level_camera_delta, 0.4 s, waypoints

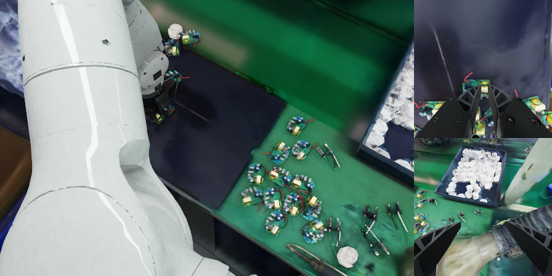R 556 576 12, 18 83 52, 94 1 -33, 89. L -133 784 380, 1 100 0, -68 0 -73, 19. Camera 805, 0 93 37, 100 0 0

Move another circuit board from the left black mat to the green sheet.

L506480497500500501481
